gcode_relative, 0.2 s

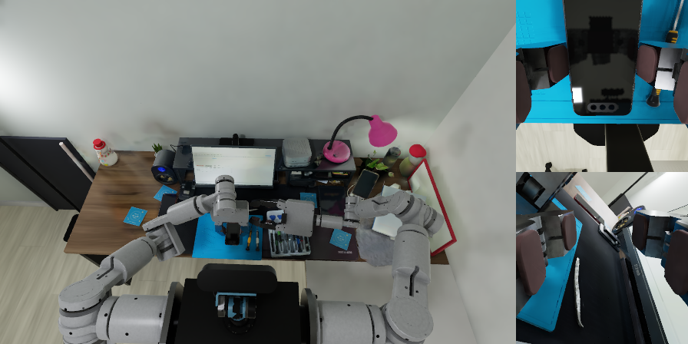R 502 -4 124, 18 97 -14, 70 -3 71, 68. L 431 83 44, 0 0 -100, -4 -100 0, 67. Camera -104 -39 1334, 57 1 -82, 3 -100 1

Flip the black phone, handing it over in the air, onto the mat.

T1 G91 G1 X4.5 Y-3.4 Z-2.5 A0.0 B4.3 C-0.7 S67.9
T2 G91 G1 X0.3 Y-1.0 Z-6.0 A0.0 B0.1 C0.0 S66.2
